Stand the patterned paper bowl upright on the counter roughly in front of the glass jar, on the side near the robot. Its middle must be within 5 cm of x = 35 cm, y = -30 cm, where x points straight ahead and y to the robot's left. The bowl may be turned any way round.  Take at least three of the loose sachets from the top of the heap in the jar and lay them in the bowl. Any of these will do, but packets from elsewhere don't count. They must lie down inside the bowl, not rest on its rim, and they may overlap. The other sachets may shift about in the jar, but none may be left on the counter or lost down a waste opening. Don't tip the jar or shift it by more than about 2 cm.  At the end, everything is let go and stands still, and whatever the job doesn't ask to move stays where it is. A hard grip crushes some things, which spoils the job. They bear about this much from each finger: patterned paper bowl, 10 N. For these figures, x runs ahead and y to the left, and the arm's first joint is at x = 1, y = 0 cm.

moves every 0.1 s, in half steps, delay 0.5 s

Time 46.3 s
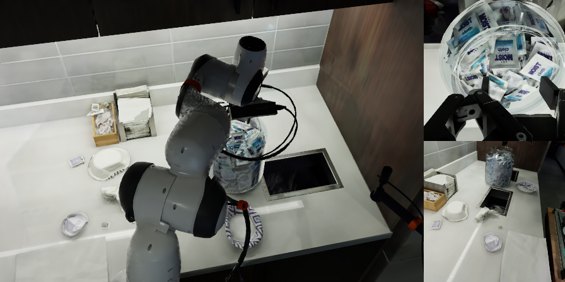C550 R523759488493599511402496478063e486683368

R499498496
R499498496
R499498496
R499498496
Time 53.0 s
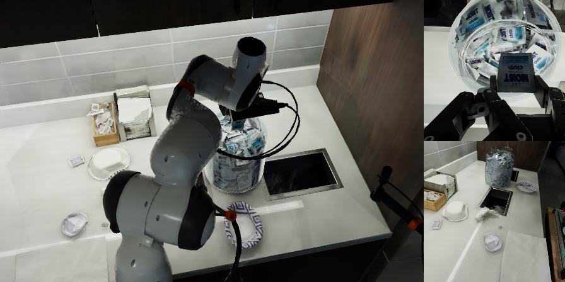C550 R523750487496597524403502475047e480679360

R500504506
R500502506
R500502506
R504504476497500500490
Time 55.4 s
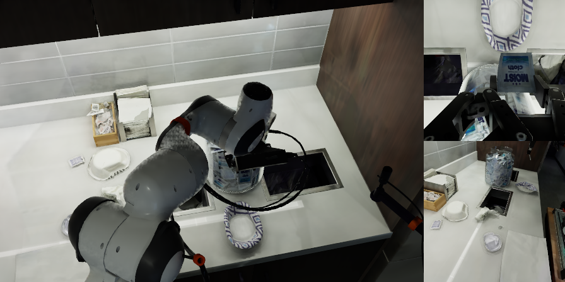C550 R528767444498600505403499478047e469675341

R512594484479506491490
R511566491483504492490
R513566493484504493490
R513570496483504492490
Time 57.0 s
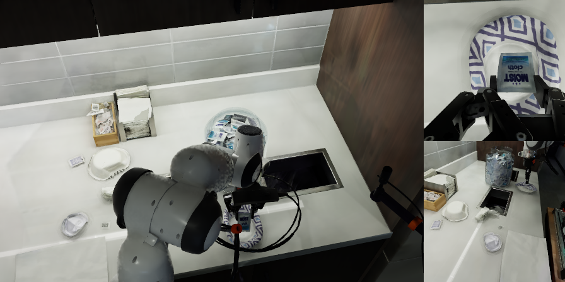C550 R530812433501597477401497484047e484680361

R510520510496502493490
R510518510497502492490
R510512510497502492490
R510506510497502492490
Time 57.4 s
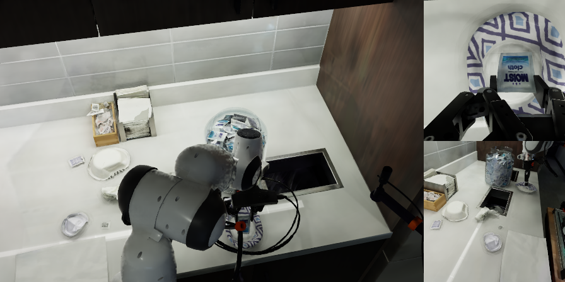C550 R529816433501597476401497484047e486681363

R510502510498500493490
R510500510498500493490
R511500508498500493490
R511500508497500494490
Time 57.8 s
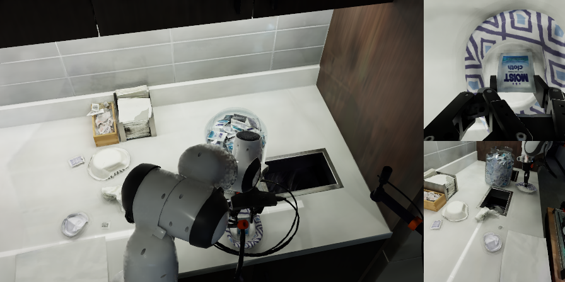C550 R529819432501597475401497484047e488681364

R509500508
R507500507
R507500507
R504498504
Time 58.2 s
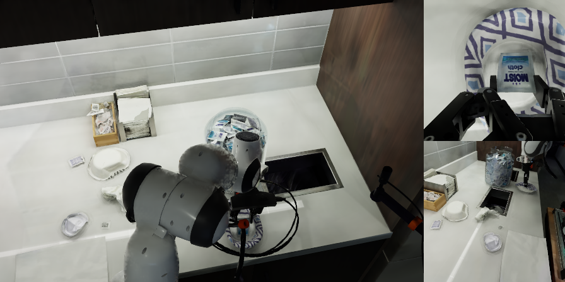C550 R529820433502597475401498484047e488682365

hold
hold
R499498496
R497498494
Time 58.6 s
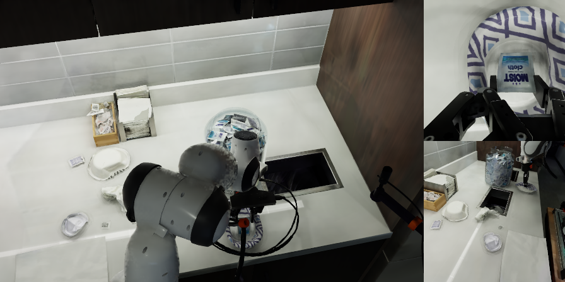C550 R530820433504597475401500484047e488682365

R497498494
R499498496
R500498497
hold
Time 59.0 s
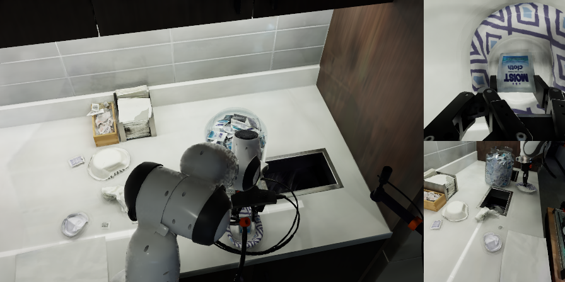C550 R531820434504597475401500485047e489682366

hold
R500498500500500500514
R500498500500500500510
R500498500500500500510
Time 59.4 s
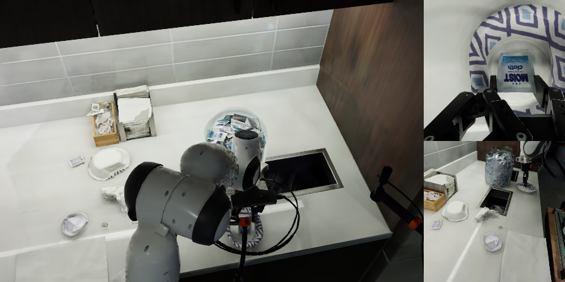C550 R531820434504597474401500485047e489682366

R499498499500500500505
hold
hold
hold
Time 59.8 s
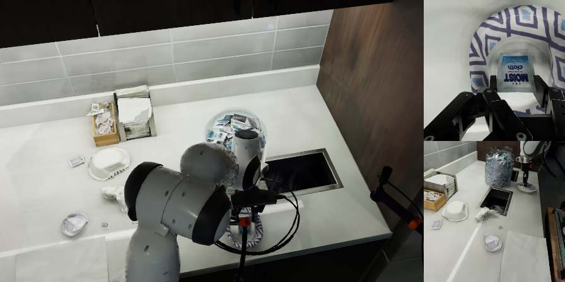C550 R531820434504597474401500485049e489682366

hold
hold
hold
hold
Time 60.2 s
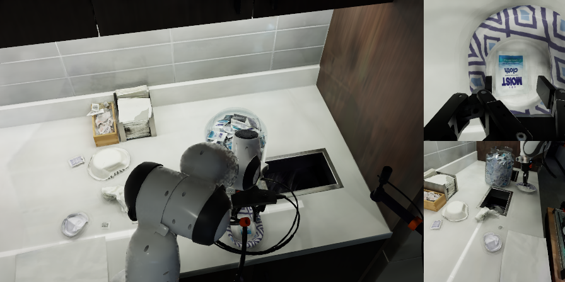C550 R531820434504597474401500485057e488682366

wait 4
R500460500
R500422500
R499384510507502501500
R496360521514506503500
R494348530521508504500
R492346534526508505500
R491350538528510505481
R491354544530510506481
R487364560530510506484
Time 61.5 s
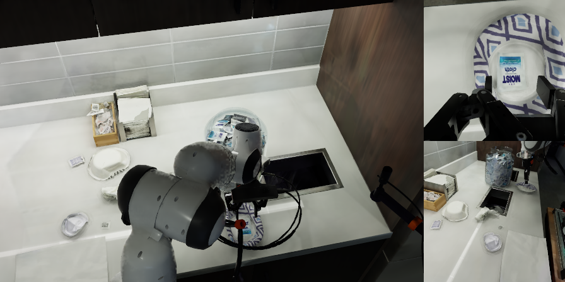C550 R531810434504597474401501486057e485680362

R486370575530510509493
R481388595524508509500
R478402612519506507500
R480430616513506507500
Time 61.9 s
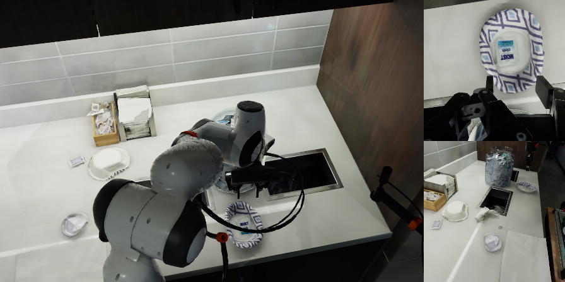C550 R531784440503599488400502493045e476676350

R478454618510506507500
R481472618506506508500
R489490592503504508500
R490498594503504508500
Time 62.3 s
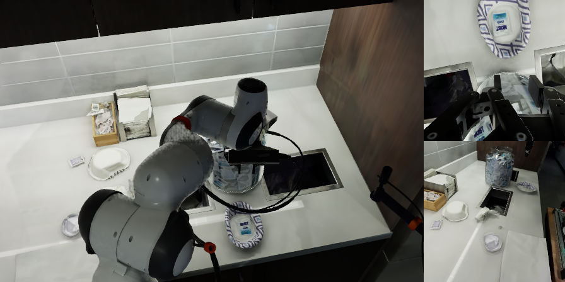C550 R528764451502600501400502498038e472675346

R491500599504504507500
R488498605506504506500
R485516611503504506500
R487532612
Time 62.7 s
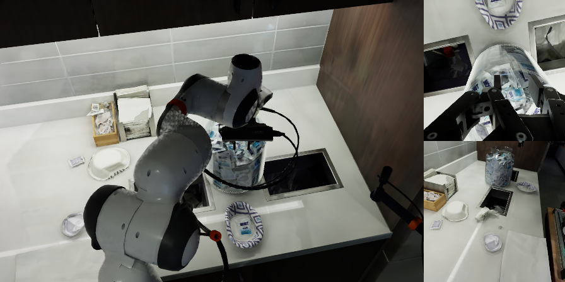C550 R525756463502600506400502500038e474676350

R493542599
R497556589502504507500
R501560576507506510500
R504558568510506510500
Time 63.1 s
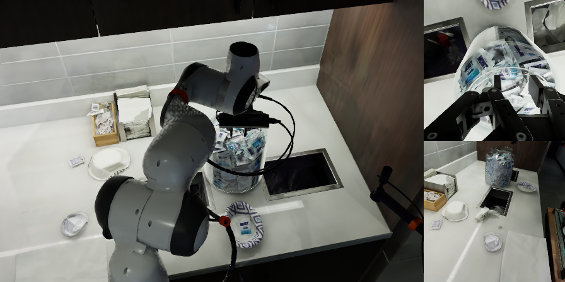C550 R522754476500600509400500501038e479678358

R504546557510506510500
R498540548513508512500
R498536542514508514500
R498536537516508512500
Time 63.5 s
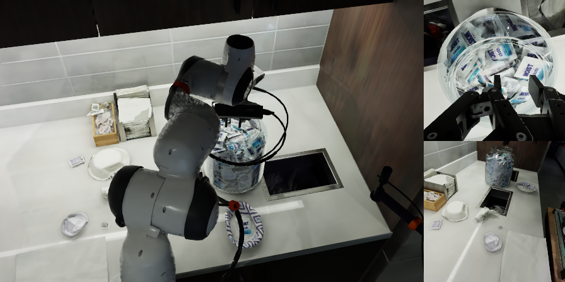C550 R519758485498600508400498502038e482681366

R499538530516508512500
R502540524514508511500
R503538520512506511500
R503538517513506510500
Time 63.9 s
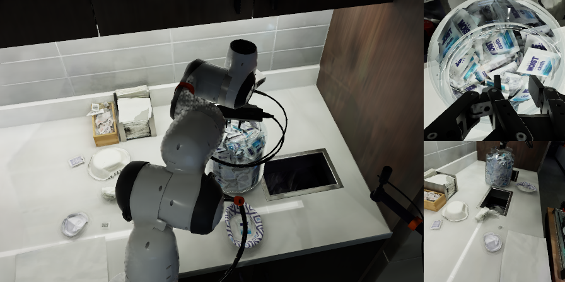C550 R519764490495599511400495504038e485683370

R505536518513506510500
R506532514511504508500
R506526511509502505500
R509522511507500504500
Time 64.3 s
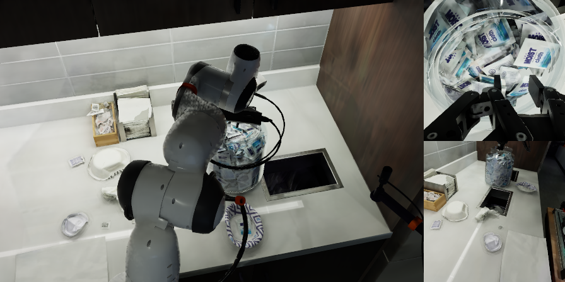C550 R518767493491598516401490507038e485683370

R507518513507498504500
R507518513507498504500
R509518511507500504500
R507516510506500503500
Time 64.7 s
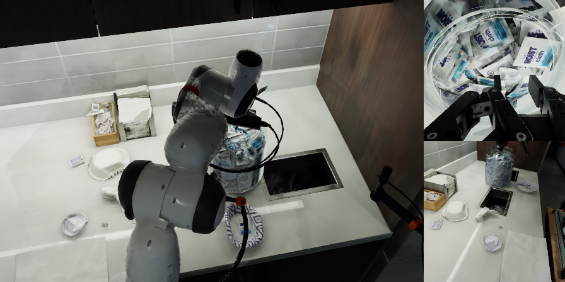C550 R517769494488598519401486510038e486683370

R504512507
R499506504
hold
R497498500
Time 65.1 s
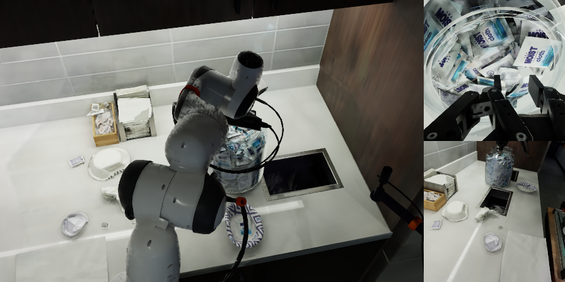C550 R517770495487597520402485509038e486684370

hold
hold
hold
hold
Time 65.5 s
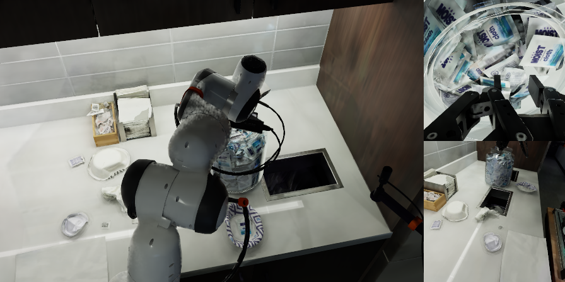C550 R518772496487597522402484509038e487684371

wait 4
R499510499500502506500
R497520497499504510500
R497528497499506513500
R499532499497504511500
R500532503497502509500
R499528507499500507500
